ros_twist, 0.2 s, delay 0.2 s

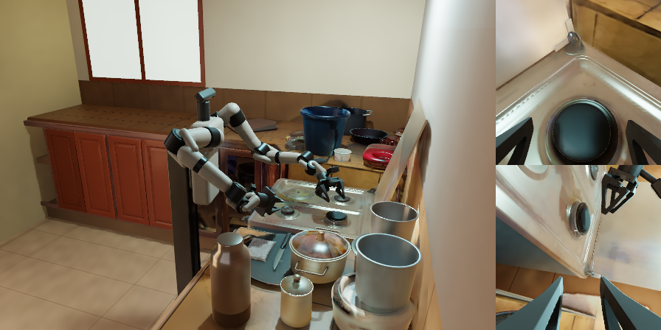R 453 -313 150, 60 69 -42, 40 20 90, 32. L 670 -80 97, 51 -71 -49, -81 -58 -2, 79. Base. Camera 652 -1643 807, -23 91 -34, 97 24 0

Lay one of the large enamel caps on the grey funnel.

right_twist: {linear: {x: 0.000, y: 0.000, z: 0.000}, angular: {x: 0.00, y: 0.00, z: 0.00}}
right_gripper: {position: 0.032}
left_twist: {linear: {x: -0.050, y: 0.133, z: 0.045}, angular: {x: -0.04, y: -0.06, z: 0.22}}
left_gripper: {position: 0.079}
cmd_vel: {linear: {x: 0.000, y: 0.000}, angular: {z: 0.00}}
